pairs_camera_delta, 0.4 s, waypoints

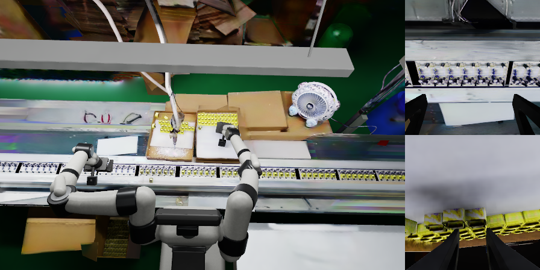R 133 -54 1468, 1 -19 98, -98 -18 -2, 28. L -521 182 1223, -3 48 88, -100 -3 -2, 89. Camera 1288, 2 -48 -88

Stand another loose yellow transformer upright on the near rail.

R: position x=+5 y=+20 z=-8 rotation rx=-3.0 ry=+0.0 rz=-0.1 grip=+1 | L: position x=+0 y=+0 z=+0 rotation rx=+0.1 ry=+0.0 rz=+0.1
